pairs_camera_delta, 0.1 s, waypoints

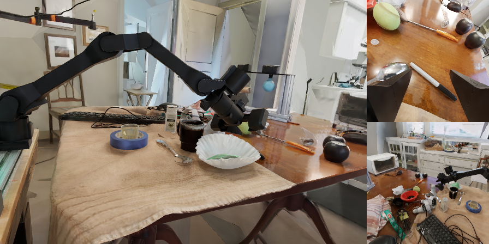R 212 34 715, 66 54 53, 65 -5 -76, 64. Camera 241, 8 -97 -23

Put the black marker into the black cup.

position x=+13 y=+29 z=+9 rotation rx=-0.2 ry=+0.3 rz=+0.0 grip=-1
